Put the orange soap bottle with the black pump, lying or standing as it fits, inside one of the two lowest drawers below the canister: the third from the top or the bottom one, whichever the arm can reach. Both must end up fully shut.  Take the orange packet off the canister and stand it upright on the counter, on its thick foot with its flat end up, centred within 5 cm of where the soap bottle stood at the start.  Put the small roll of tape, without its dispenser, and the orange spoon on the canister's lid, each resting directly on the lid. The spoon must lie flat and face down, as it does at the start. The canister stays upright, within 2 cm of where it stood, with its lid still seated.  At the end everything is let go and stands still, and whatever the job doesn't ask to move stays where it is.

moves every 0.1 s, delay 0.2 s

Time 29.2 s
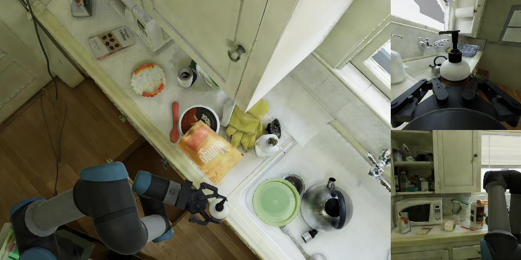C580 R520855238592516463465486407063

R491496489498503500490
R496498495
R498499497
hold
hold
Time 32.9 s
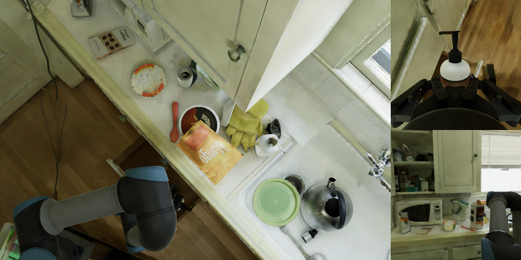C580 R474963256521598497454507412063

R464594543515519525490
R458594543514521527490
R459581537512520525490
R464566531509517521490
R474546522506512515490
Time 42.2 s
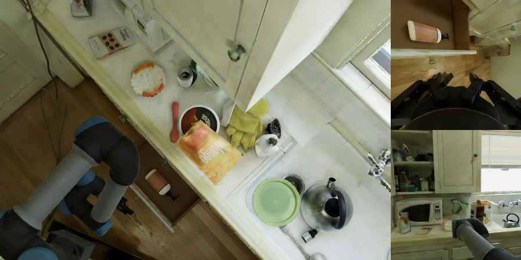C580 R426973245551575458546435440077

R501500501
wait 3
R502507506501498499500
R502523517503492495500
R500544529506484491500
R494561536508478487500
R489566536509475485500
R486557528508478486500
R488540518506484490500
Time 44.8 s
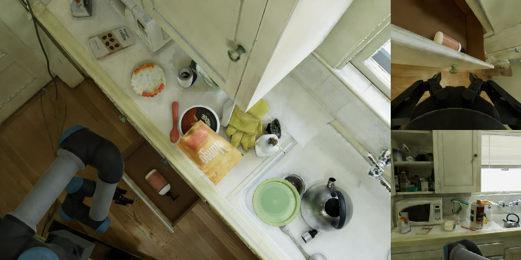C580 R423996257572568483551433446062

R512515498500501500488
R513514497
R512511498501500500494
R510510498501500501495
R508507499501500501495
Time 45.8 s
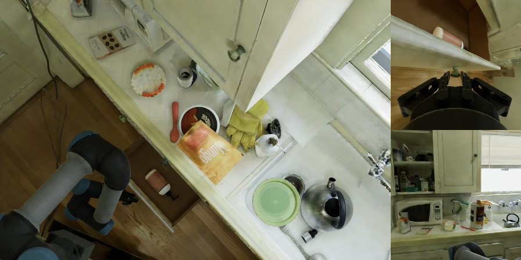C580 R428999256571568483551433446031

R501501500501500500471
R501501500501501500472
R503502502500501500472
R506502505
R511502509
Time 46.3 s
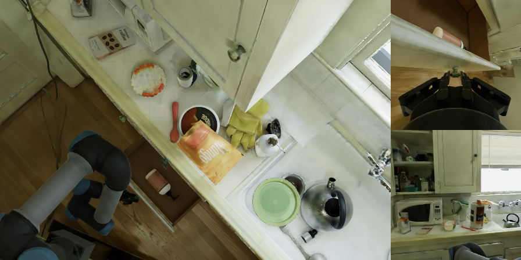C580 R428999256572568483551433446028

R514502512
R517501515
R519501517
R520501517
R520501518
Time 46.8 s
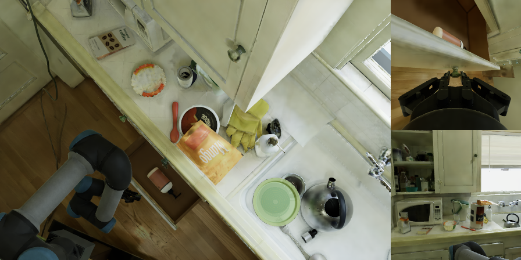C580 R431999259572567483550433446028

R517502514
R517502514
R517502515
R518502515
R519502516
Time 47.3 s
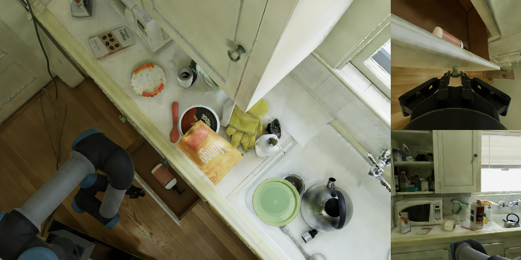C580 R436999264572567483550433446028

R519502517
R520502517
R516502514
R516502514
R517502514
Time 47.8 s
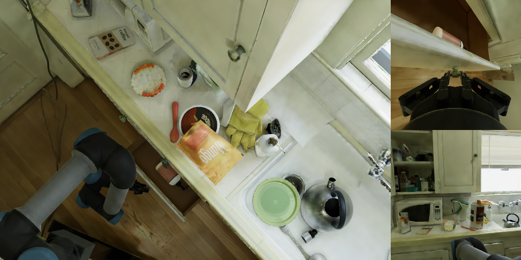C580 R442999269572567483550432446028

R518502515
R519502516
R519502517
R520502517
R516502514
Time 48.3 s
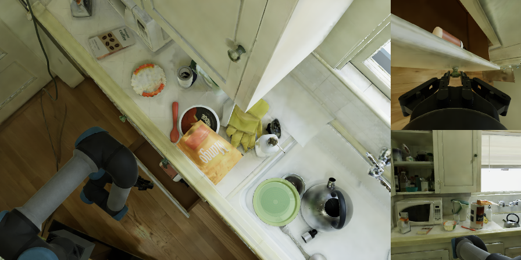C580 R446999273572567483550432446028

R516502514
R517502514
R517502515
R518502515
R517502514
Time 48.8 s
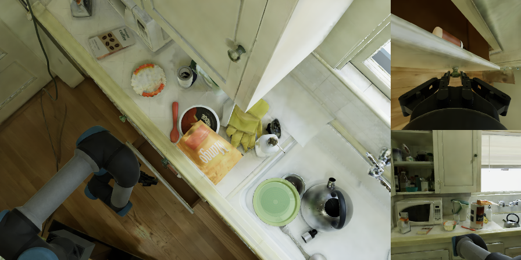C580 R451999277572567483550432446028

R516502513
R515502512
R513502510
R512502509
R511502509
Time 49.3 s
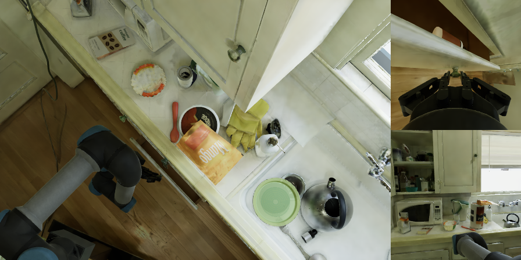C580 R455999282572567483550432446028

R510502508
R510502507
R509502506
R508502506
R508502505
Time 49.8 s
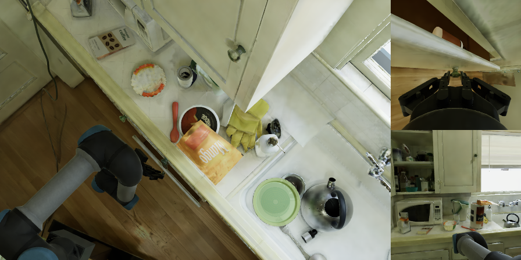C580 R458999284572567483550432446028

R507502505
R507502504
R506502504
R505502503
R505502503
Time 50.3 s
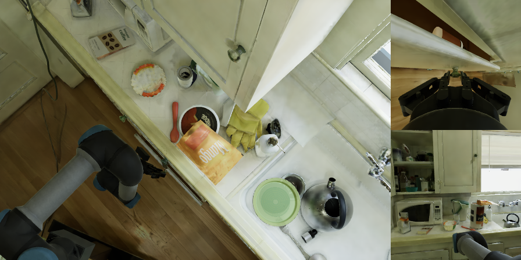C580 R460999286572567483550432446028

R505502502
R504502502
R504502502
R504502502
R504502502
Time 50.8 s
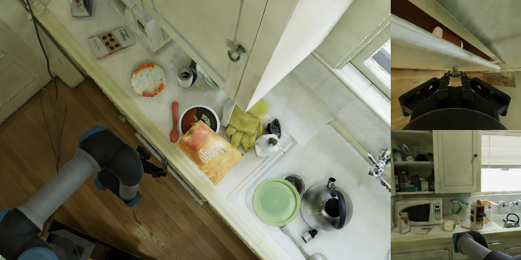C580 R461999287572567483550432446028

R505502502
R505502502
R505502502
R504502502
R504502501
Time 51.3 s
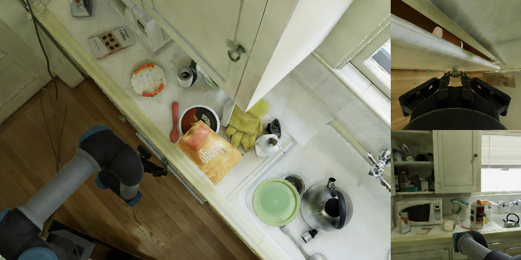C580 R462999288572567483550432446028

R503502501
R502502500
R502502500
R501502499
R501502499
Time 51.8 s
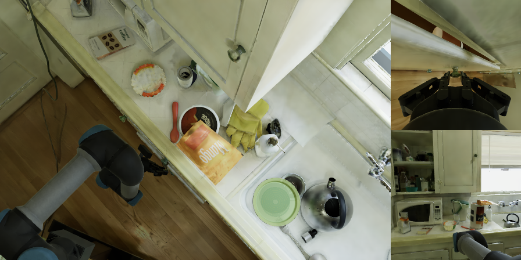C580 R463999288572567483550432446028

R501502499
R501502499
R501502499
R501502499
R501502499
R501502499
R501502499
R502502500
R502502500
R503502500
R503502501
R503502501
R503502501
R503502501
R503502501
R503502500
R502502500
R502502500500500501522
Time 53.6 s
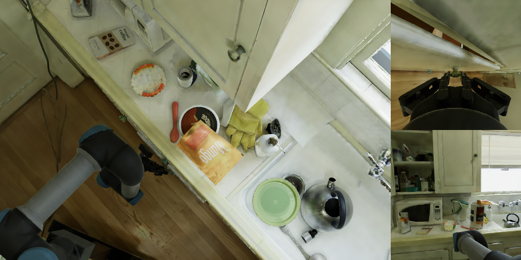C580 R463999289572567483550432446028

R501502499500500501522
R501502499500500501522
R501502499500500501522
R501502499501500501515
hold
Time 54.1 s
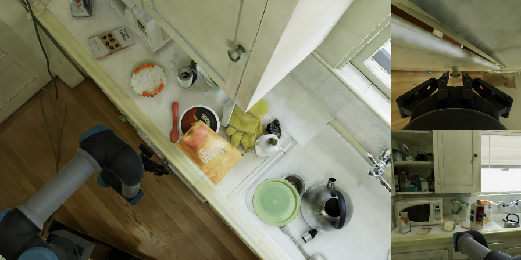C580 R463999289572567483550433446049

hold
hold
hold
hold
hold
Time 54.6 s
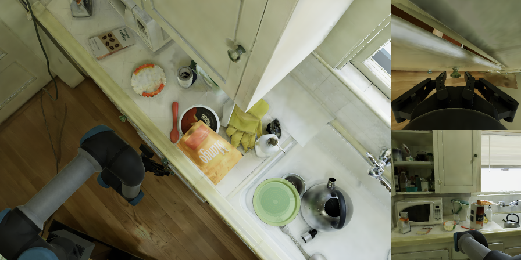C580 R464999289571568483551433445050

hold
R495495501
R491491503
R488487504
R486483507
R487483507
R491480506500500500494
R495478504500500500494
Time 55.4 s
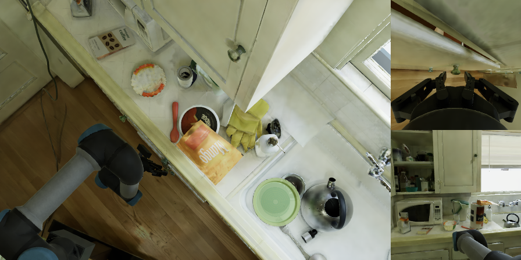C580 R460999289571568483551433446050

R499480503500500500494
R501484503
R502488503
R502492504
R502494504
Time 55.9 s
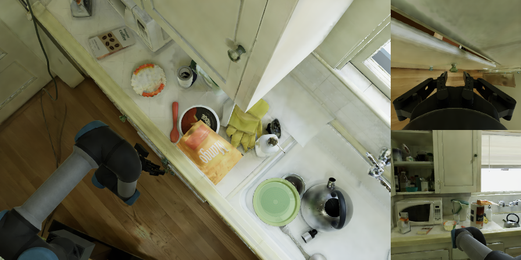C580 R458996289571569483551433446044

R502495504
R502496504
R502496504
R502497504
R501498502
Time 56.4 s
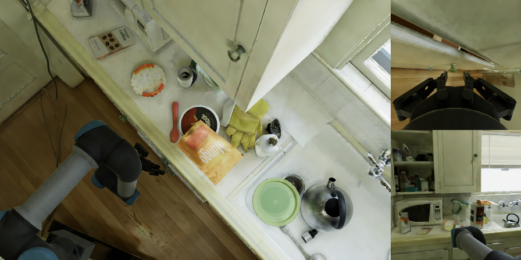C580 R459995289571568483551433446044

hold
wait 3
R498498496
R494491489499497502500
R489478478498494505500
R482462467498489508500
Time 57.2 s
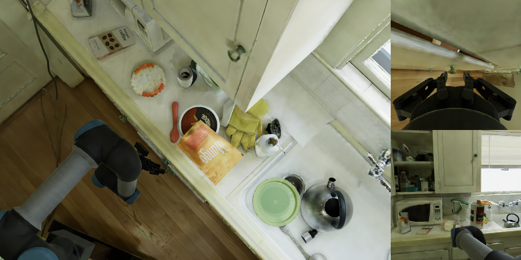C580 R459994289571568483551433446044

R475446459497486510500
R470431454497483511500
R466420455497481511500
R466417459498481509500
R469421466499482507500
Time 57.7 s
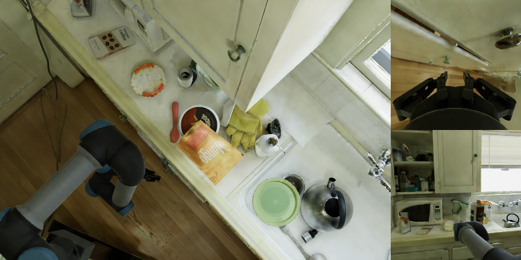C580 R452980278566574490564437455044

R475436475499486505500
R484456484500490503500
R491473491500494502500
R496486496500497501500
R498493498
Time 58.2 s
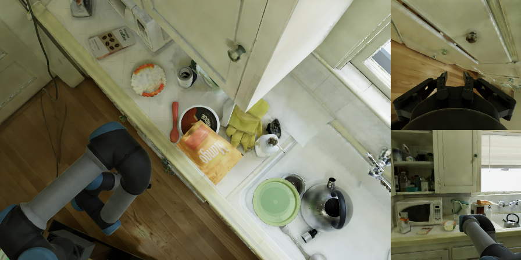C580 R444961270562578499573441466044

R499497499
hold
hold
R505497500501501499500
R519490500503502497500
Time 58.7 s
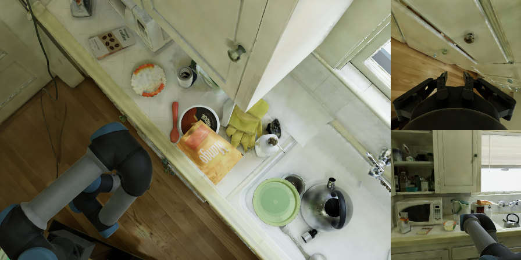C580 R443959270562578500574441467044

R540477499506505494500
R565460494510508490500
R591441485513512485500
R614422470514515479500
R594434472511512482500
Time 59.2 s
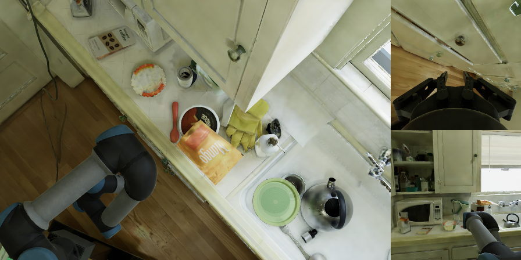C580 R454952269566575501569439460044

R605419454510514477500
R577439462507510483500
R590420441506513477500
R568438451504510482500
R581414426503513476500
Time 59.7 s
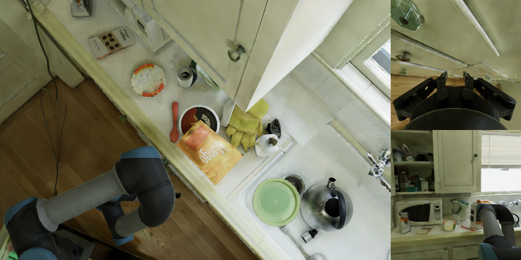C580 R484931258580560499549432445044

R561433440502510481500
R570409412500514475500
R551429429499511480500
R555406401496515474500
R539427422496512480500
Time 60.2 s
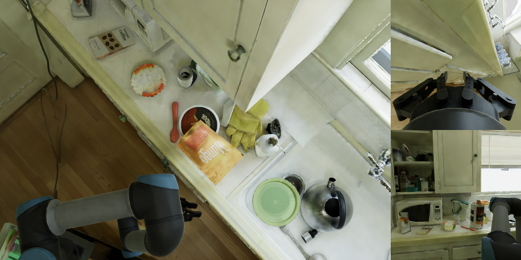C580 R505907238591540490526425439044

R538406396492515475500
R526428419493512481500
R521409396489515477500
R513431420491512482500
R506415402488515479500
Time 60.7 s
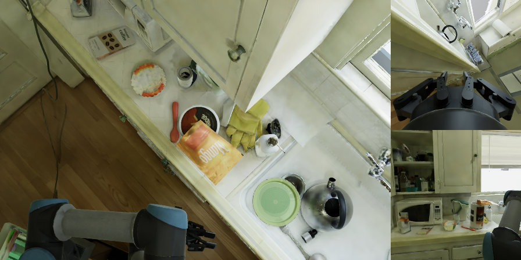C580 R517883211595517475499419442044

R496406393484517477500
R494423413487514482500
R486420410484515482500
R480425417484515483500
R478432425484514485500
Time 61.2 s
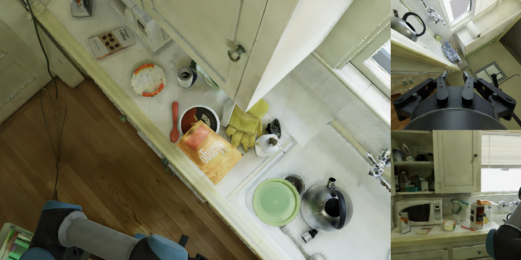C580 R517858182591493460473415455044

R480446441487511488500
R485463460491508492500
R491479477494505496500
R496489488497502498500
R498495494
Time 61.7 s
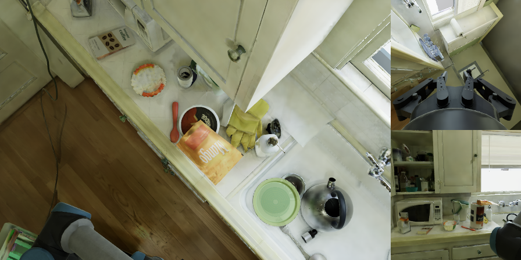C580 R512841164584475452458414471044

R500498497
hold
hold
hold
R502499501
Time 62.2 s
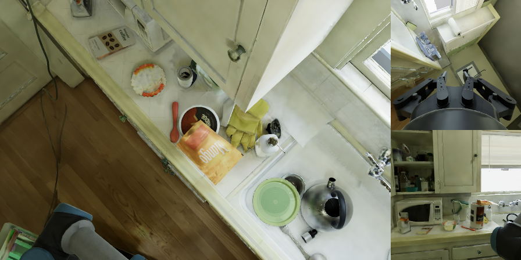C580 R511839162583474451457414473044

R506496503498499498500
R511491507495497495500
R518484512490495491500
R525478519486493488500
R531473526482492484500
R535468533478490481500
R537464541474490477500
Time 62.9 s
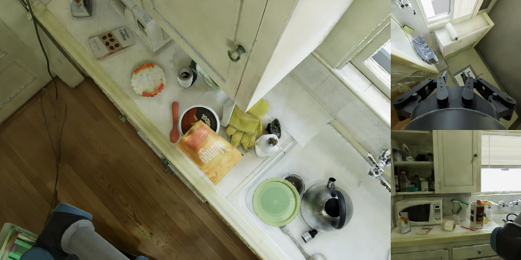C580 R516835165583463458451415478044

R537460550470489474500
R534459558467489470500
R530459567464490467500
R525461575462491464500
R519465582460493460500
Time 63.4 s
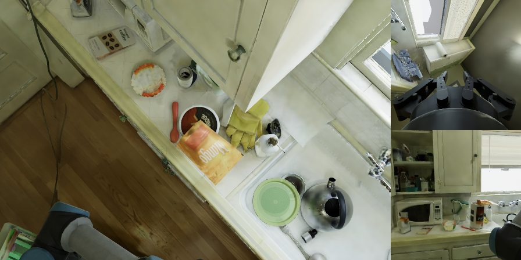C580 R527822179572433482432427496044

R513470587460495457500
R507477592459497454500
R502486595460499452500
R497495596461501449500
R495503596463503447500
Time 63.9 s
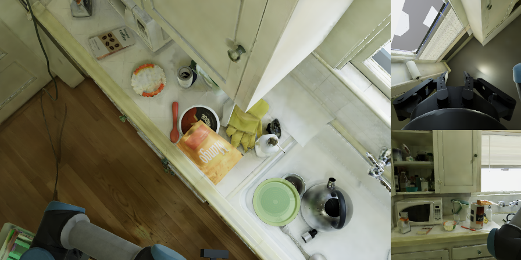C580 R531810203537409520407465514044

R493511595466505445500
R494518593469507443500
R495524590473508442500
R498528587476509442500
R501530583480509443500
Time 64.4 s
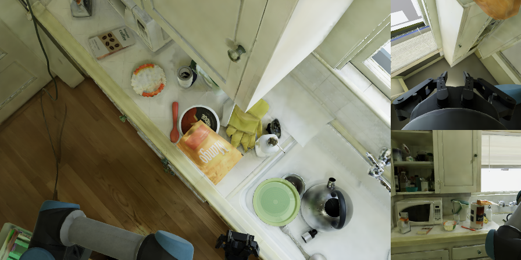C580 R530811232488417554406527520044

R504531579483510444500
R507530574487509445500
R510527569490509448500
R512524563493508451500
R513520558495508455500
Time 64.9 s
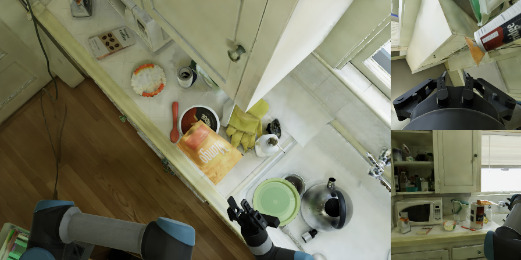C580 R530819255453448571440578518044

R512517552497507459500
R512514545498506464500
R510511538499505470500
R508509531500503476500
R506507523500502483500
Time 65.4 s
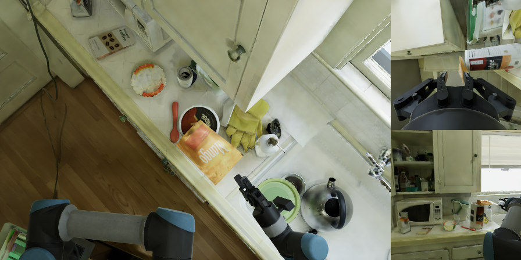C580 R534823271442476577481597516044

R504506515500501489500
R502505510500500494500
R501505506
R500505504
R500505503
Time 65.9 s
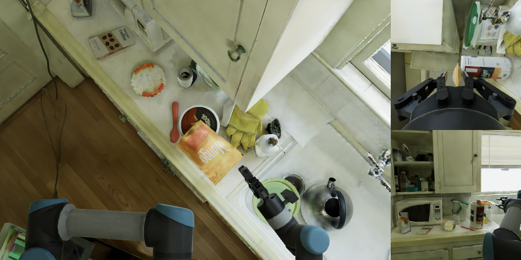C580 R536823275440485579496599516044

R499505503
R499505502
R499504502
R499503501
hold
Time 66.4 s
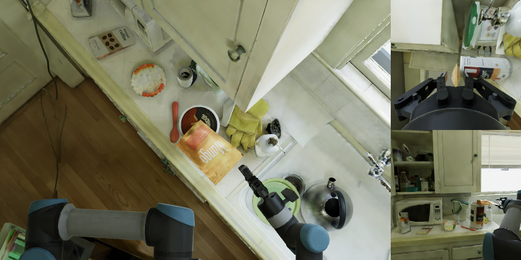C580 R536824276440485578496599516044

hold
R500497499
R500496499
R500495499
R500496499
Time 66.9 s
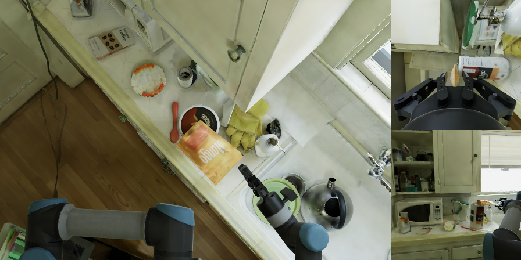C580 R535825276440484578496599516044

R500498499
hold
hold
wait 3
R497498503
R493495507500501499500
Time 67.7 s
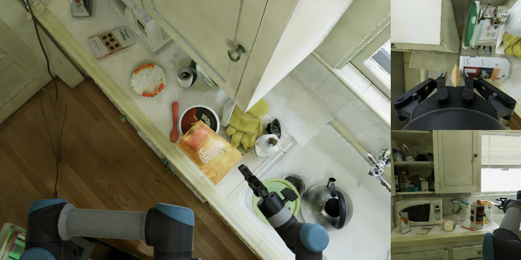C580 R535824276440485578496599516044

R490494512
R487494516
R486495519
R485496520
R485496520
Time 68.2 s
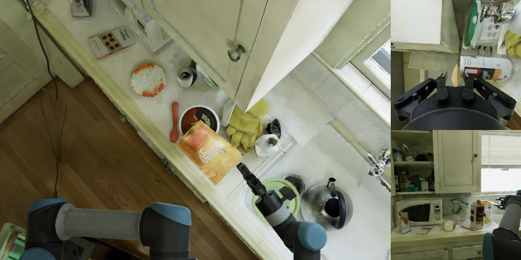C580 R533823279440485579497599516044

R486497520
R487497519
R491498514
R492498512
R493498511
